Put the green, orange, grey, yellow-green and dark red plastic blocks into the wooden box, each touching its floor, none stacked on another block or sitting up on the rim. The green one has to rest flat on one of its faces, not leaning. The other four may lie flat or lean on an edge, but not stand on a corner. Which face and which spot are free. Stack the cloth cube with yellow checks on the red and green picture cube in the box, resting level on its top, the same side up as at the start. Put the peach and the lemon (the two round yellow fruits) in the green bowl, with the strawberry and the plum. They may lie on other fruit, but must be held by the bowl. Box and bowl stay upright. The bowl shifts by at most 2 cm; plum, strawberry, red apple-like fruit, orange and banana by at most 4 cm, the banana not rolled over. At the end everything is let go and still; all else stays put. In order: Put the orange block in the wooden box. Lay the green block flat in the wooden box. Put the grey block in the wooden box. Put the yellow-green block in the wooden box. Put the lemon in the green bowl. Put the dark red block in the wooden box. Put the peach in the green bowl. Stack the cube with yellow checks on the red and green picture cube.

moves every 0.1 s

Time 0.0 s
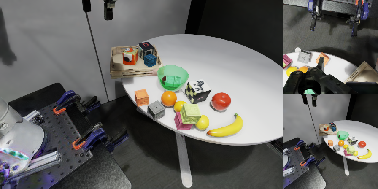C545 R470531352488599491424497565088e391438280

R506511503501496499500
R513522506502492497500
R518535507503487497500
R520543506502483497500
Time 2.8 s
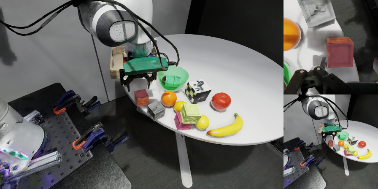C545 R497604359500600498403499477081e440447323

R509510505502496500500
R509510505502496500500
R509509505502496500500
R508507505502497499495
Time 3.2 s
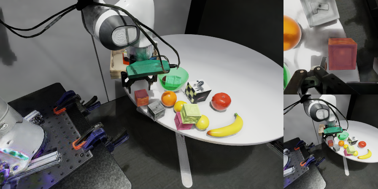C545 R498607359499600498403499474080e443449324

R507504505502498499495
R506502504
R505500504
R505499504
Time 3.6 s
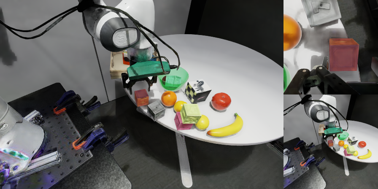C545 R498608359499600499404499474076e444449325

R505499504
R504499503
R503500502
hold
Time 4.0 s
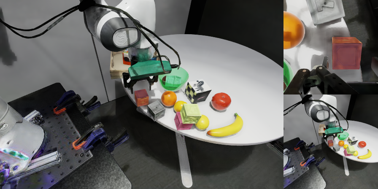C545 R499607360500600500404500473076e444449325

hold
hold
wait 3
R504506501500499499500
R508512503501499498500
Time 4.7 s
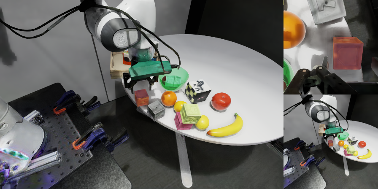C545 R500608361501600500404501473076e445450325

R507519503
R504524502
R499527499499499501500
R496528497498500502500
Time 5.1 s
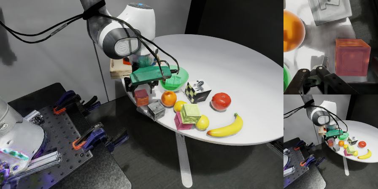C545 R500614361501600501404501472076e449454328

R497520498
R499511499
R501504501
hold
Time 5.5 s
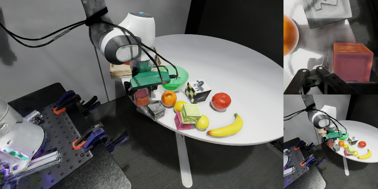C545 R500618360500600499404500472076e451457330

hold
hold
R499499500500500500460
R499499500500500500460
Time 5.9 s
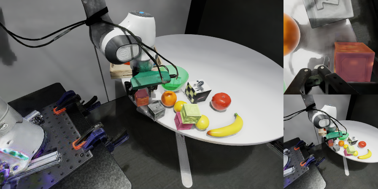C545 R500618360500600500404500472068e451457330

R499499500500500500460
R499499499500500500460
R499499499500500500460
R499499499500500500460
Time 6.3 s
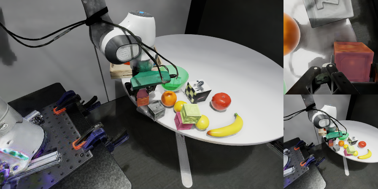C545 R500618360500600500404500472051e451456330

R499499499500500500460
R499500499500500500460
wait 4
R497487498500500501490
R495475496499500502490
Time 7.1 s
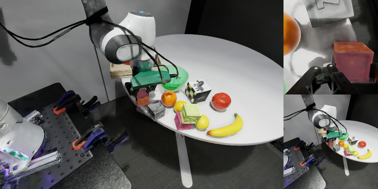C545 R500618361500600500404500472051e450456329

R495458500
R496443504
R499438518
R501439530499502501490
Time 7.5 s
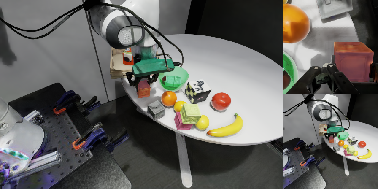C545 R501605365499600501404499472051e444450325

R503455539498503500490
R506471542497503500490
R508485542497503501490
R507495528496503501490
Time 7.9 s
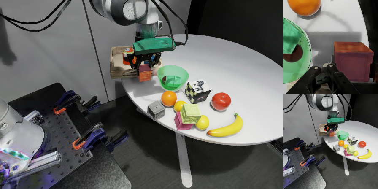C545 R502594378499600502404499473051e439447325

R509500529496503501490
R511502533496503500490
R513502540496504500490
R510502531496503500490
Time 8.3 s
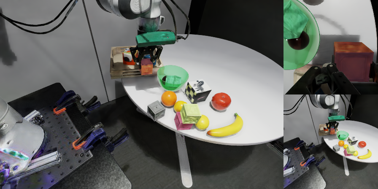C545 R505594389498600501403499476051e441450329

R511502533496503500490
R512502534496503500490
R514501540496504500490
R512502531496503500490
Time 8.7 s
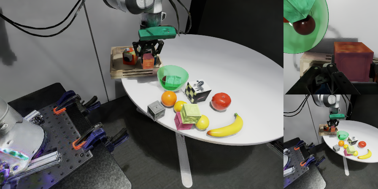C545 R507593400498600501402498478051e443454334

R513504533496503500490
R513506533496503500490
R514506535496503500490
R512506530496503499490
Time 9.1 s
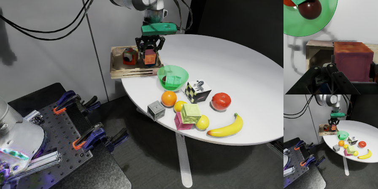C545 R509593410497600501402497480051e445458339

R512510525497503499490
R511512519497502498490
R510513514497502498490
R509512511497501498490
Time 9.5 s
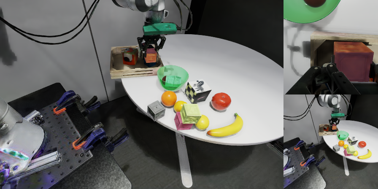C545 R511596417498600502402498481051e447463343

R508510509497501498490
R508509508497501498490
R507508507497501498490
R507507506497501498490
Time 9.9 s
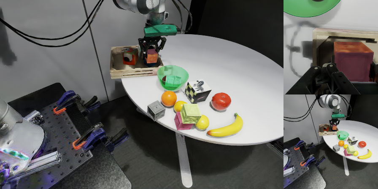C545 R512598419498600502402498481051e449466345

R506507506497501498490
R506506504497501498490
R505504502497501498490
R504503500497501498490
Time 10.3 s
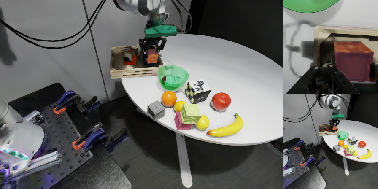C545 R513600421498600502402499481051e449467346

R504502499497501498490
R503501498497501498490
R503501498497501498490
R502501498497501499490
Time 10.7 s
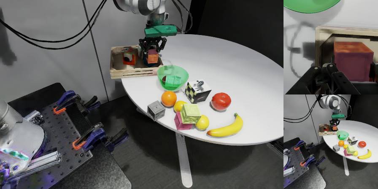C545 R514600421499600501402500481051e449468346

R501501499
R501501498
R502500498
R502500498
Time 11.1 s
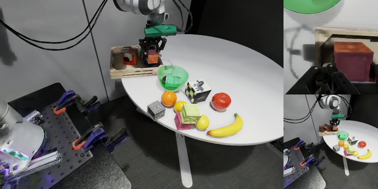C545 R514600421500600500402500482051e449468347

hold
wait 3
R500502502501500499490
R502504503
R504506505502500498490
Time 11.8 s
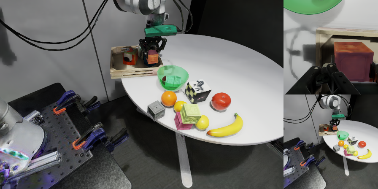C545 R514600421500600499402500482051e449469347

R506508506503500498490
R507508508504500497490
R506510507504500498490
R505510505503500498490
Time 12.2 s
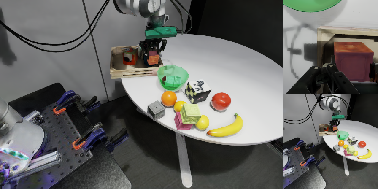C545 R515603422501600500402501482051e450470348

R504511504
R504511504
R504511504
R504511504
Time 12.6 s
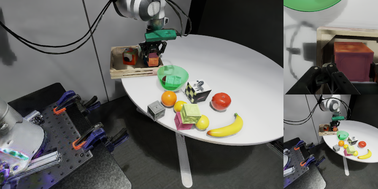C545 R515606422501600500402501482051e451472349

R504511504
R504511504
R503511504
R503510504
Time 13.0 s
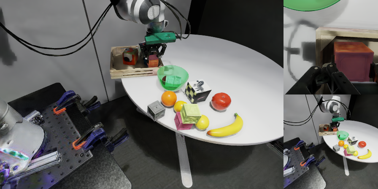C545 R515609422501600500402501482051e451473350

R503510504
R504510505
R504511505
R503511505
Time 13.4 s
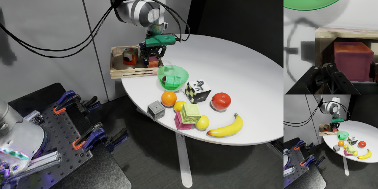C545 R515611422501600500402501482051e452475351

R503510504
R502509503
R500508501502500500490
R499508500501500500490
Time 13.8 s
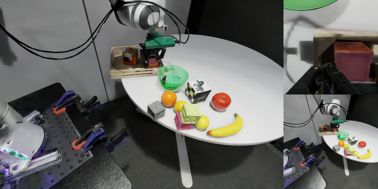C545 R515614422501600500402501482051e453477351

R499508499501500501490
R498508499500500501490
R498507499
R499505500
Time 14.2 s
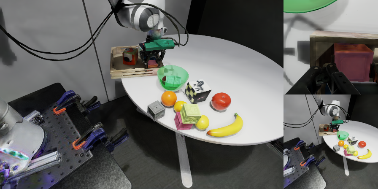C545 R514616421500600499402500482051e453478352

R500503501
hold
hold
R500500501501500500514
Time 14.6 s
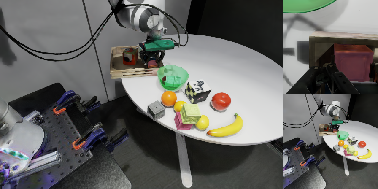C545 R514617421500600499402500482051e453478352

R500500501501500500513
R500500501501500500513
R500500501501500500506
hold
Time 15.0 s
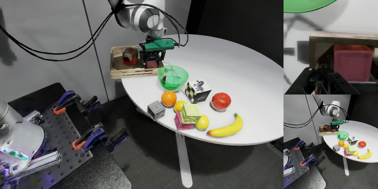C545 R514617421500600499402500482064e453478352

hold
hold
hold
hold
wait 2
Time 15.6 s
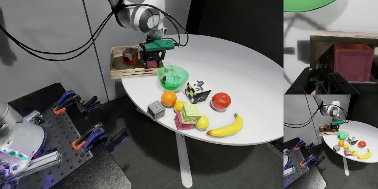C545 R514617421500600500402500482064e453478351

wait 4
R497489496499500501500
R494477493498500503500
R496460489498500503500
R498444485498500503500
R501441478497503501500
